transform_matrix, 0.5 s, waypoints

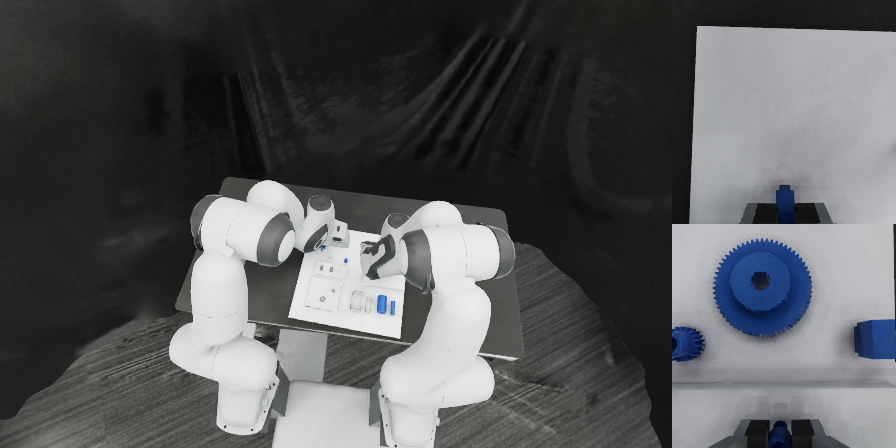R 429 -166 40, -1 -1 -100, -9 -100 1, 11. L 473 75 44, 2 0 -100, -6 -100 0, 8. Camera -155 -14 1215, 53 3 -85, 10 -100 2
right matrix: 0.996 -0.086 -0.006 0.429 -0.086 -0.996 -0.008 -0.166 -0.006 0.008 -1.000 0.040; gripper: 0.011
left matrix: 0.998 -0.056 0.015 0.473 -0.056 -0.998 -0.003 0.075 0.015 0.003 -1.000 0.044; gripper: 0.008

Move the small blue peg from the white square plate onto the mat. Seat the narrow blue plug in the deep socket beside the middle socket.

right matrix: 0.997 -0.080 -0.004 0.405 -0.080 -0.997 -0.004 -0.229 -0.004 0.004 -1.000 0.080; gripper: 0.000
left matrix: 0.997 -0.083 -0.003 0.395 -0.083 -0.997 -0.002 0.067 -0.003 0.002 -1.000 0.054; gripper: 0.000
